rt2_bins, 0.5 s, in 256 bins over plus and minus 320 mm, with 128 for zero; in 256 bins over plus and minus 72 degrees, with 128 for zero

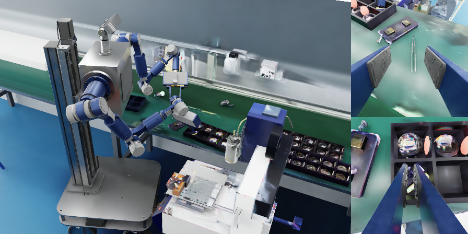R 418 86 100, 27 45 -85, 86 -50 1, 8. L 297 316 136, 6 -76 -64, -100 -8 0, 50. Camera 496 -1560 1296, -9 82 -56, 99 10 0

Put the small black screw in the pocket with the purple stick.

0 128 128 125 128 128 128 188 128 128 128 128 128 128 107
